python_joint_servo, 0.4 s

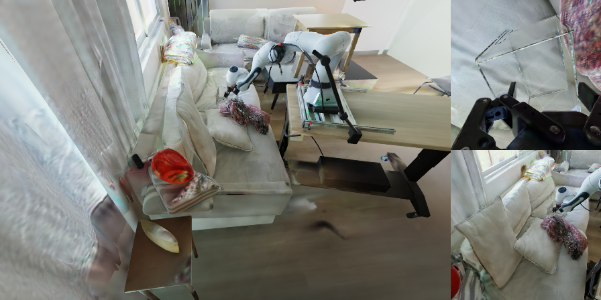R joints -38 98 10 -43 -57 155 33, 635 -429 114, 14 -41 -90, 46 83 -31, 87. Camera 385 1268 1098, 12 -70 -71, -99 -17 0
arm.servo_j([-0.669, 1.718, 0.176, -0.745, -0.999, 2.697, 0.575])
arm.gripper.move(0.087)

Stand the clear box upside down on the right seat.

arm.servo_j([-0.690, 1.726, 0.138, -0.737, -0.925, 2.684, 0.468])
arm.gripper.move(0.086)
